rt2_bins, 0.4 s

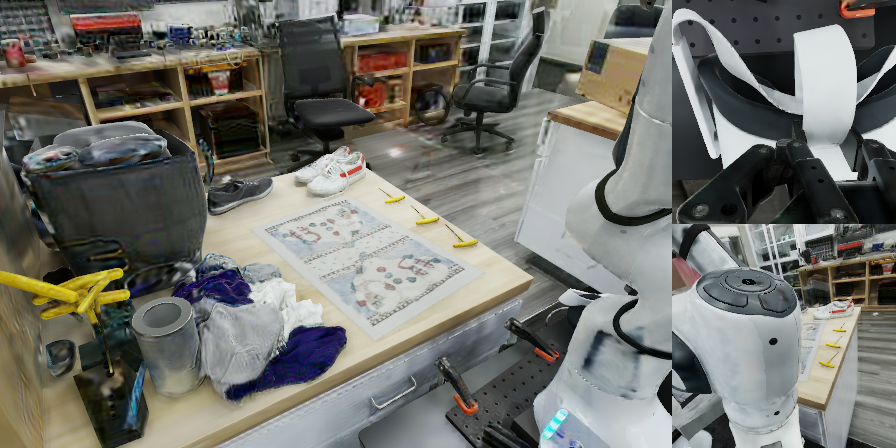R 74 -244 103, 1 28 -96, 100 -5 0, 32. Camera -142 538 657, 72 -44 -53, -52 -85 0

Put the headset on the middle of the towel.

0 137 129 148 128 129 128 255
